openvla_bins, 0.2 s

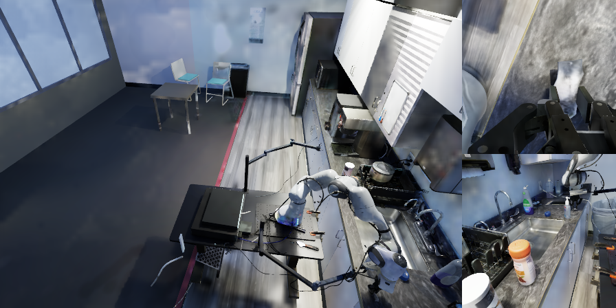R 840 811 1365, -3 81 58, 97 -11 20, 26. Camera 1500, 0 -79 -61

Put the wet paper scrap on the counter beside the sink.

128 128 128 127 127 128 15
